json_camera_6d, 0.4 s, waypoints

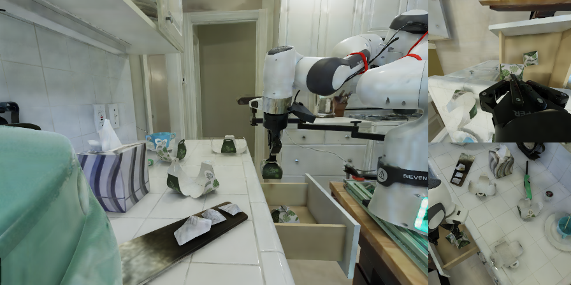R 202 51 719, 6 90 44, -10 44 -89, 2. Camera 450, -2 -98 -21
{"arm": {"position": [0.202, 0.051, 0.719], "rotation": [0.993, -0.009, -0.115, -0.100, 0.443, -0.891], "gripper": 0.002}}

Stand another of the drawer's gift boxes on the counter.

{"arm": {"position": [0.151, -0.032, 0.706], "rotation": [0.996, -0.045, 0.071, 0.083, 0.429, -0.899], "gripper": 0.000}}
